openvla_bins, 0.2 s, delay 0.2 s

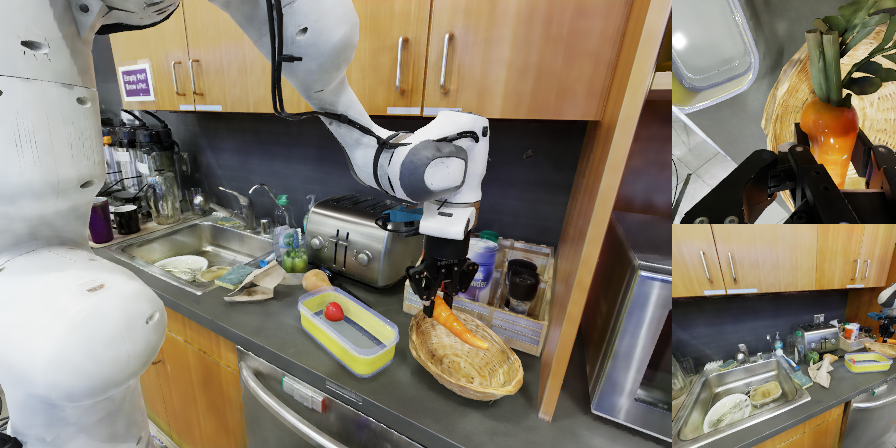R 189 157 614, -1 94 33, 96 -9 28, 34. Camera 483, 1 -94 -33

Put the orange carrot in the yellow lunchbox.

108 124 135 134 118 127 0
